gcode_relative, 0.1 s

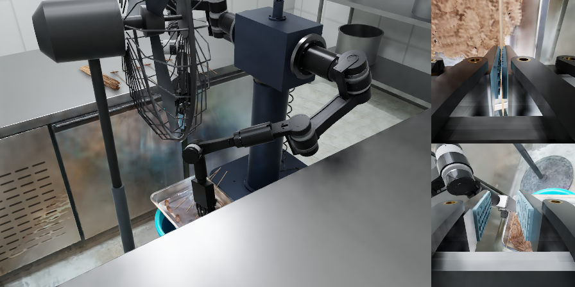R 417 -30 741, 40 68 -61, 31 -73 -61, 28. L 461 208 394, 5 27 -96, -7 96 27, 1. Camera 1024 1099 1522, -46 -69 -56, -83 56 0

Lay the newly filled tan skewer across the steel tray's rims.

T1 G91 G1 X0.0 Y0.0 Z0.0 A0.0 B0.0 C0.0 S29.4
T2 G91 G1 X0.0 Y0.1 Z-1.2 A0.0 B0.0 C0.0 S0.0
